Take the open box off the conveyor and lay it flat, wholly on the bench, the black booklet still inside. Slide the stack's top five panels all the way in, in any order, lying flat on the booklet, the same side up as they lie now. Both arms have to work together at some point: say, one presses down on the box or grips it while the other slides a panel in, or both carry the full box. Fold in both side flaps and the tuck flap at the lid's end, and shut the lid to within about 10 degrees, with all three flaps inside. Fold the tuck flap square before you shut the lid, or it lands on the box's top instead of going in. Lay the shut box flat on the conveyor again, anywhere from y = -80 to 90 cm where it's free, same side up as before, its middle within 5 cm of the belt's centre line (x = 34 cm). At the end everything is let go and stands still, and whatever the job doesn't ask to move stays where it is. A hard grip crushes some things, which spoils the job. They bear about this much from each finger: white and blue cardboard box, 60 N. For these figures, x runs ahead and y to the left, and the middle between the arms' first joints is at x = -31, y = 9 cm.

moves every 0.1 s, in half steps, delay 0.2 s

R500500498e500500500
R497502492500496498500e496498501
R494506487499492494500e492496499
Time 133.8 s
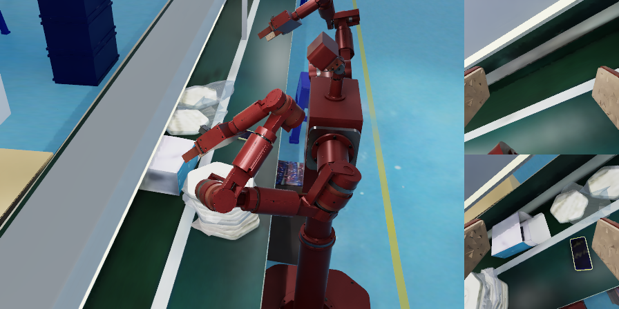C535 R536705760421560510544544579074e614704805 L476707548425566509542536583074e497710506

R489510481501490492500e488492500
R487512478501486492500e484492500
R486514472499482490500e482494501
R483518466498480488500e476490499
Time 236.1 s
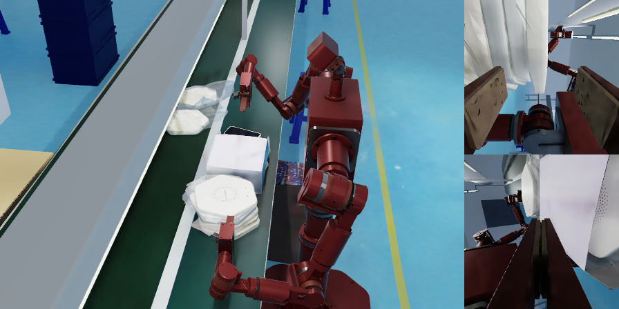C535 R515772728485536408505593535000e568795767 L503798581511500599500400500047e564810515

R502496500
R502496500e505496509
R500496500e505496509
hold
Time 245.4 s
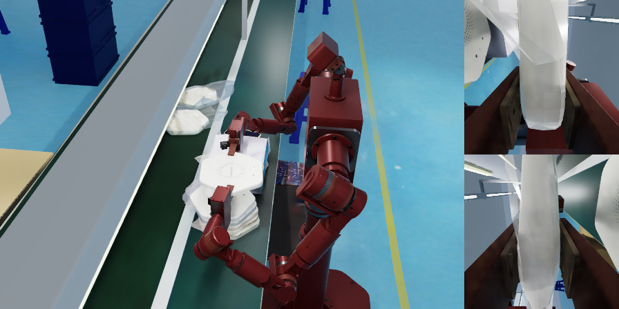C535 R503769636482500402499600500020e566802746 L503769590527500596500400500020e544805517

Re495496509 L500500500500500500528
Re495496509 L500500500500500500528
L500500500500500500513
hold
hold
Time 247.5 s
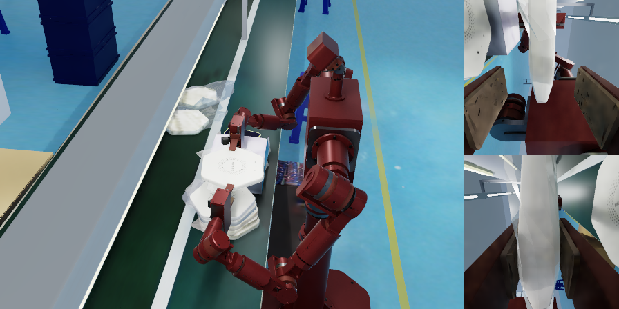C535 R504768642482501402500600501020e567800752 L503769587527500596500400500047e544805515

R500496500e491492511
R500496502
R500496502
R500496500
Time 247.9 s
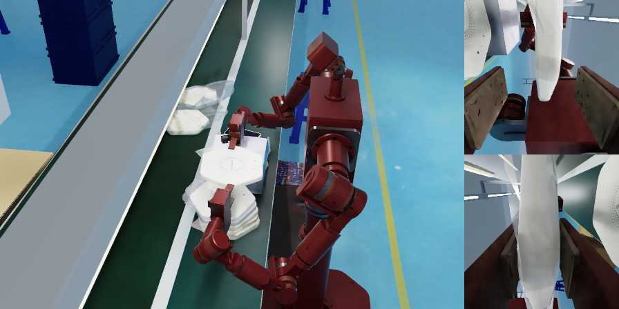C535 R503767643482501402500600501020e566799753 L503769587527500596500400500047e544805515

R500496502
R500496502
R500496500
R500496500
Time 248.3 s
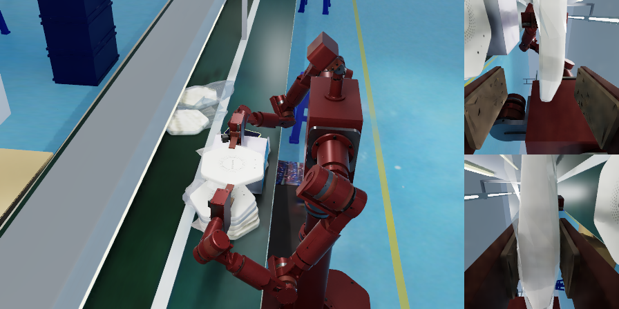C535 R504766643482501402500600501020e566799754 L503769587527500596500400500047e544805515

R500494502
R500494502
hold
hold
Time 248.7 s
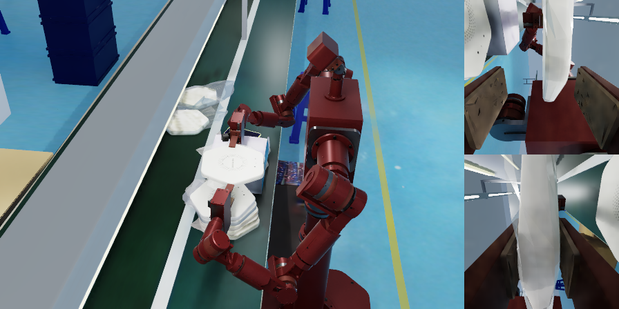C535 R504765643482501402500600501020e565798754 L503769587527500596500400500047e544805515

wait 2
R497504505e498498502
R484508516504502499490e498498502
R467516535508504499490e495496505
R451522553510506499490e495496509
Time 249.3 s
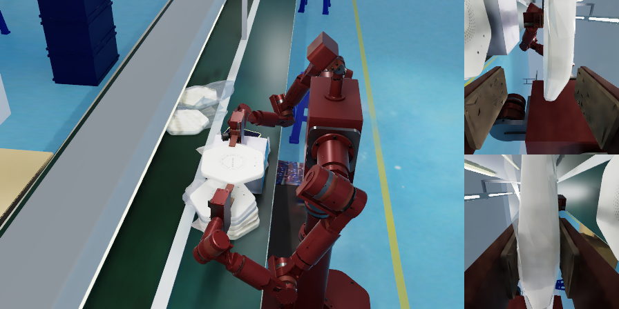C535 R503765644482501402500600501020e565798755 L503769587527500596500400500047e544805515

R442526573512506498490e493494511
R438528591514508496490e494492513
R437528612513510494490e492492517
R439524630513508494490e491490519
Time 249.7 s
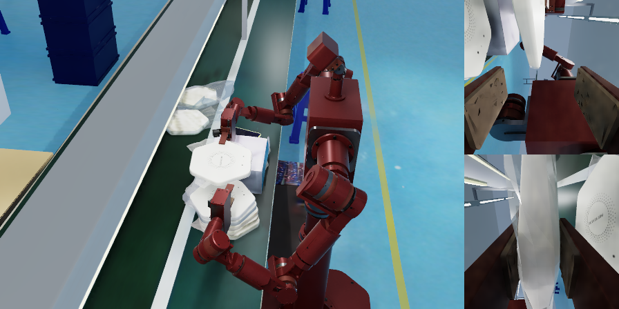C535 R493770657478509403501600509020e564797757 L503769587527500596500400500047e544805515

R448516645513508492490e489486522
R463510655509508491490e491486523
R478502663507508493490e493486525
R495492666505508493490e492484529
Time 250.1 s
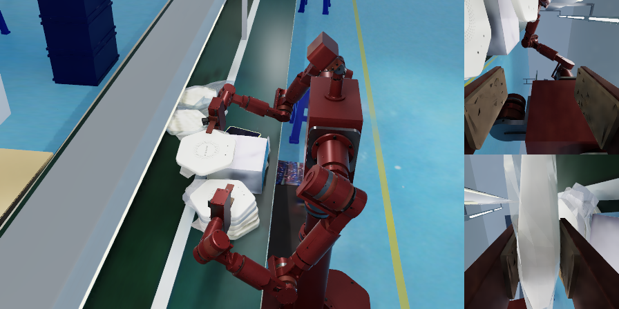C535 R480774686473520406508598519020e562794761 L503769587527500596500400500047e544805515

R515484664501506494490e494482529
R532476659497504496490e494480531
R550470653494502499490e494480531
R564468638492500501490e496480531
